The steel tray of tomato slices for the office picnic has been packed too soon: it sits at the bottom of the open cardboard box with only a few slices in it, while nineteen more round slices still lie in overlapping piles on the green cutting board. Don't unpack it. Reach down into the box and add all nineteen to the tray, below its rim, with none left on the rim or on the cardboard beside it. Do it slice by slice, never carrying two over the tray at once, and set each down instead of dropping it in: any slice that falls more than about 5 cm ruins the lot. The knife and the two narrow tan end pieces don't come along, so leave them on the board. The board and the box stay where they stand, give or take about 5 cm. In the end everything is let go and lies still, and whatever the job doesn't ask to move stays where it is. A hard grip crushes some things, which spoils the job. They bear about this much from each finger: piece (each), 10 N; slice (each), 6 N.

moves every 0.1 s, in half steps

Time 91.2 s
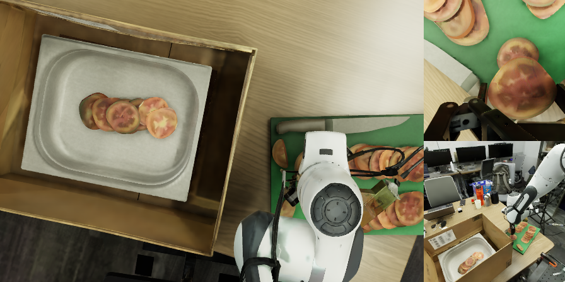C597 R535788206502600501426502433075e517640126

R461300484497494500500
R449300481496492499500
R427312485496492499500
R412326490497492500500
R388348501497490500500
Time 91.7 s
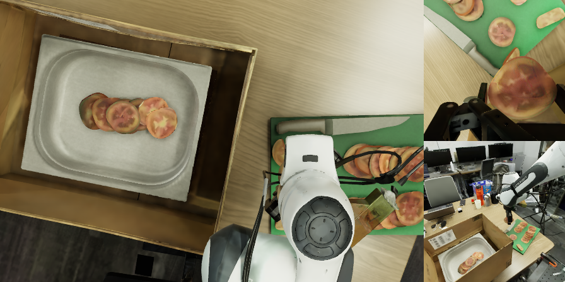C597 R526757208501600501429501430075e506630108

R372366511496490502500
R355394517496490502500
R346414525496492502500
R339440529496492502500
R333458533496492502500
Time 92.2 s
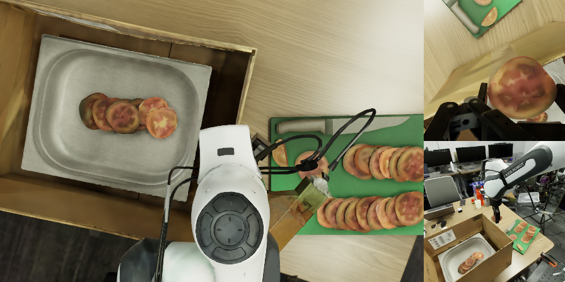C597 R495737214499600501437500422075e498628102

R332480537494492503500
R331498541494492503500
R337530544493492502500
R342554546493492502500
R357584548493492499500
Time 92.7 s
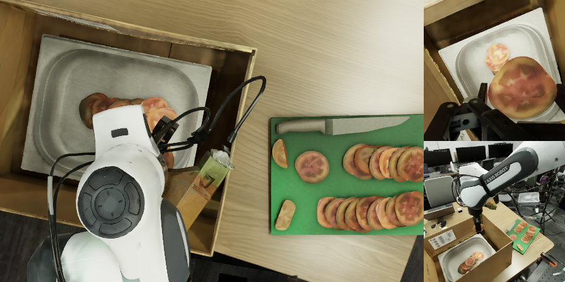C597 R463738219496600499445496417075e496631111

R365604551496492499500
R375624555499494499500
R380636556501494499500
R388648552501496499500
R395654551501496499500
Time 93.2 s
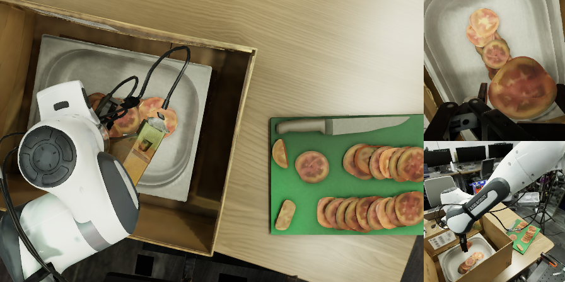C597 R439760224494600496451493413075e493642132

R406660547
R417666547503498497500
R433664542
R443660540504500496500
R459642536507502495500
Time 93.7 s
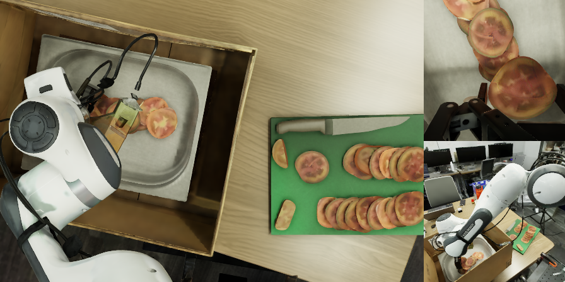C597 R425789228493600493454491412075e487660149

R471626533507504495500
R482596529507504495500
R489572525507504493500
R496546523507504493500
R498530520508502494500
